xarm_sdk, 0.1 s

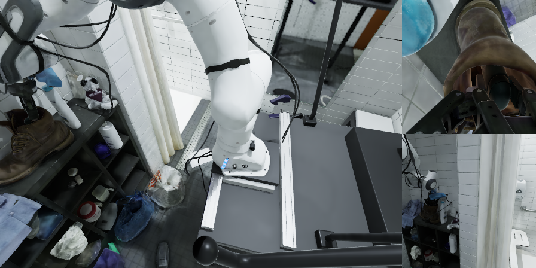R 703 91 449, 16 25 -96, -80 60 2, 34. Camera 14 428 997, 14 -59 -80, -97 -23 0
arm.set_servo_cartesian([703.2, 90.5, 448.5, 178.6, 16.9, -127.0])
arm.set_gripper_position(326)

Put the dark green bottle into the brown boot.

arm.set_servo_cartesian([704.6, 90.6, 450.5, 178.7, 17.0, -127.0])
arm.set_gripper_position(331)
